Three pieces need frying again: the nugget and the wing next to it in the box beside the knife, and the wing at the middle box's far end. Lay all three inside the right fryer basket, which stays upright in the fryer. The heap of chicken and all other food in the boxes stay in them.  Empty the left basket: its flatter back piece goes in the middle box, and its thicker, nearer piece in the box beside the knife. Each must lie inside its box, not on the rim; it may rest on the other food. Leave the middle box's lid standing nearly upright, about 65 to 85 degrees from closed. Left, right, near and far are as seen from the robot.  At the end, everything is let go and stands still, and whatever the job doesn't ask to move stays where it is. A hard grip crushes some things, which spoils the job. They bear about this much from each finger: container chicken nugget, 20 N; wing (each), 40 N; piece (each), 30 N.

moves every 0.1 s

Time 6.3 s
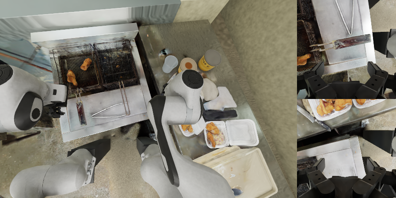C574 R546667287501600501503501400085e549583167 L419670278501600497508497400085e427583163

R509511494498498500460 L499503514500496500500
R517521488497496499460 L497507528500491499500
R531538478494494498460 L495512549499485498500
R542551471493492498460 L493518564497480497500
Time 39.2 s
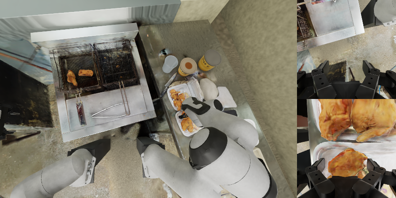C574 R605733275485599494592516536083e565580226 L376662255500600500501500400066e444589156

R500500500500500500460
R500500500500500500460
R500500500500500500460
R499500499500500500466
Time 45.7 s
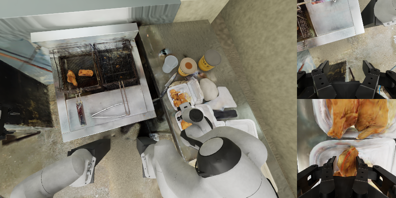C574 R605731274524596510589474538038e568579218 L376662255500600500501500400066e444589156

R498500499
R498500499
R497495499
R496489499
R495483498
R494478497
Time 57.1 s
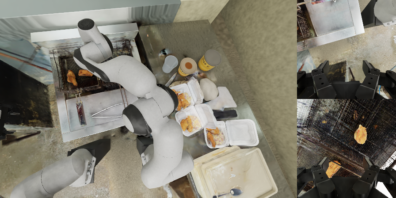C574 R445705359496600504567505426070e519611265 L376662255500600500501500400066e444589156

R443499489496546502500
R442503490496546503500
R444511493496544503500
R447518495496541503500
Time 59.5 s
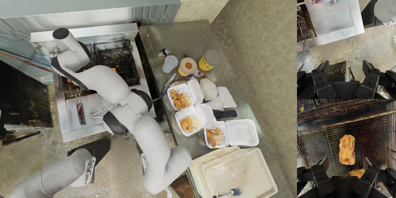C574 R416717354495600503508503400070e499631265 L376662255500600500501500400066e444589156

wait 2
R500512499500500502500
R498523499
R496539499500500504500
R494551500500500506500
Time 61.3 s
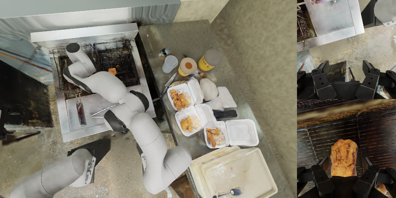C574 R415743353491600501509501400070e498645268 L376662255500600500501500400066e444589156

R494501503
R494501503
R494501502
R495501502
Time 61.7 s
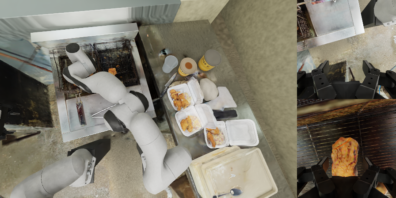C574 R413743353490599501509502400070e498646268 L376662255500600500501500400066e444589156

R497501501
hold
hold
hold
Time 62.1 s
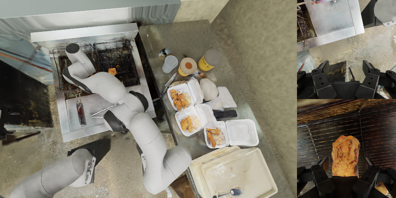C574 R413744354490599502509503400070e497646268 L376662255500600500501500400066e444589156

hold
R501499500500500500477
R501499500500500500477
R501499500500500500481
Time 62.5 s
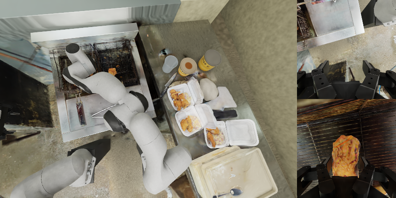C574 R413744354489599502509503400053e497646268 L376662255500600500501500400066e444589156

R501500500500500500489
hold
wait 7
R503488499
R504476498
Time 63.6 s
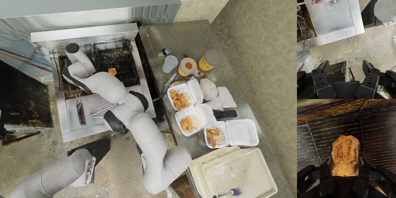C574 R413743354489599502509503400047e497646268 L376662255500600500501500400066e444589156

R506456497
R508437496
R508434493
R509439490
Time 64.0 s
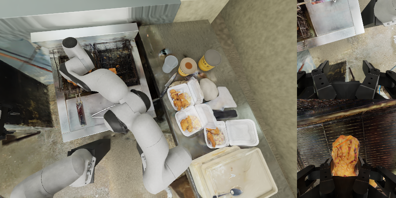C574 R413730356488599505508506401047e499638267 L376662255500600500501500400066e444589156

R510455487497500498500
R509469486496500498500
R508481487496500499500
R507487488496501499500
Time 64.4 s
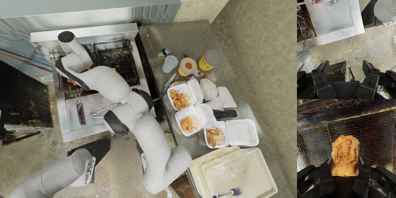C574 R414721355488599505509506401047e500632266 L376662255500600500501500400066e444589156

R506491490497500499500
R505492491497500499500
R504492491
R503491491
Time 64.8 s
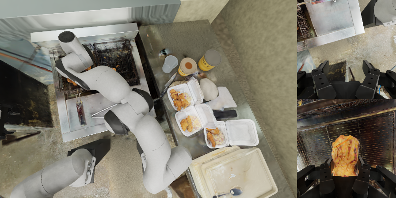C574 R415721355489599504508505400047e501631266 L376662255500600500501500400066e444589156

R503491492
R503491493
R503493495
R502497497
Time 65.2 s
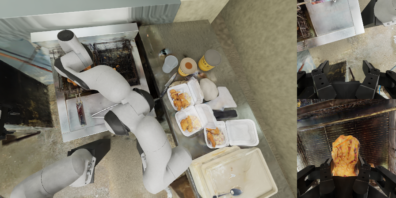C574 R415718353489599502508503400047e501629266 L376662255500600500501500400066e444589156

hold
R500502500
R499503500
R499502501
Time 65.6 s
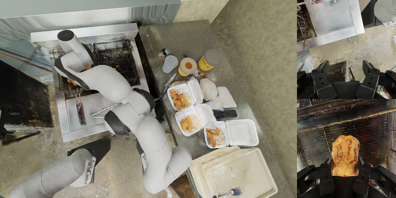C574 R416719352490599502508502400047e501628265 L376662255500600500501500400066e444589156

R498501502
R498500502
R498500502
R498500502
R498500502
R498500502
R500486502
R502472501501499499500
R510452498501498498500
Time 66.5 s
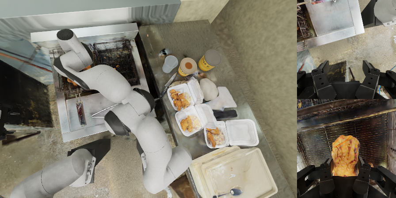C574 R415717353489599502509503400047e502627265 L376662255500600500501500400066e444589156

R519436493500497497500
R537436484500496496500
R553444476499496495500
R569464466499496495500
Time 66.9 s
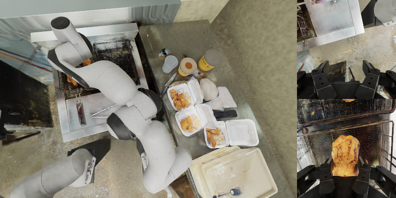C574 R420699353490599504512505401047e506616262 L376662255500600500501500400066e444589156

R579481459498496495500
R584492454498496495500
R585497452499496496500
R584498451500496496500
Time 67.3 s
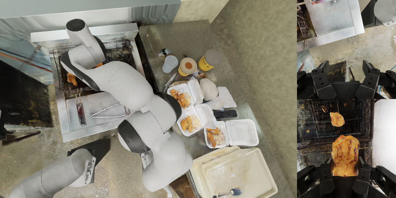C574 R444694344496600500517501401047e518598253 L376662255500600500501500400066e444589156

R583497451501497497500
R582495452501497497500
R581494453502497497500
R581494454502496497500
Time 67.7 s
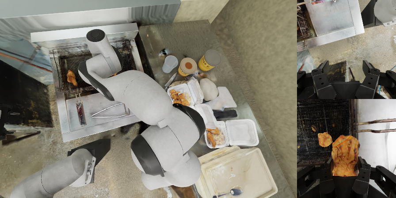C574 R466693333499600500520500402047e528586241 L376662255500600500501500400066e444589156

R580495455502496498500
R580496456502497498500
R580496457502497498500
R579497458502497498500
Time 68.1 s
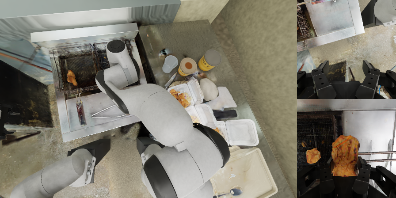C574 R489692323502600499524498403047e536579227 L376662255500600500501500400066e444589156

R578497458502497498500
R577497459502497498500
R576498459503496498500
R575498460503496498500
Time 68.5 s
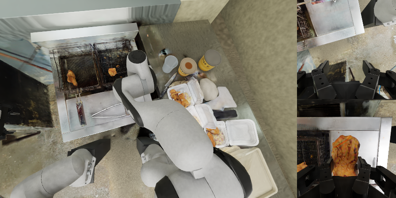C574 R511692313505600498527497404047e543575213 L376662255500600500501500400066e444589156

R575499460503496498500
R575500460503496497500
R576500461503496497500
R576501462503495496500
